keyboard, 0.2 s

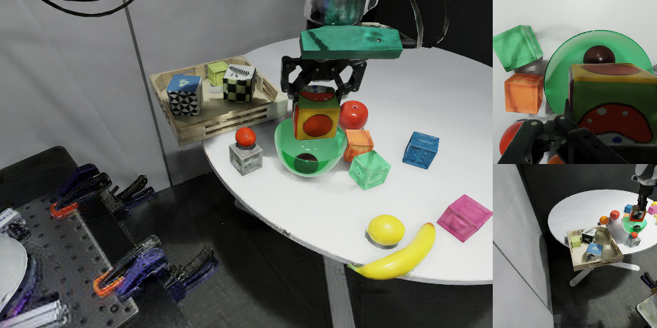R 132 349 509, 0 100 0, -100 0 -1, 75. Camera 507, 0 70 71, 100 0 0

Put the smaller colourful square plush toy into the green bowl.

> d1 f6 x40
